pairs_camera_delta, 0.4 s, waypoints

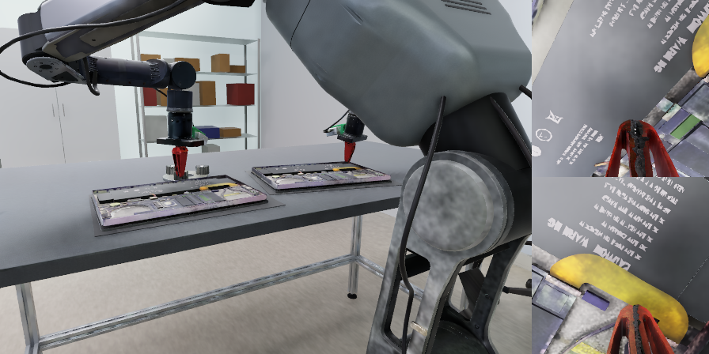R 263 -59 1117, -14 93 35, 65 -18 73, 0. L -213 -12 862, -4 98 21, 90 13 -43, 0. Camera 254, 0 -97 -23

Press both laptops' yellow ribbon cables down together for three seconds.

R: position x=-1 y=+0 z=+0 rotation rx=-0.1 ry=+0.0 rz=+0.1 | L: position x=+48 y=+8 z=+17 rotation rx=+6.5 ry=-10.6 rz=-3.9
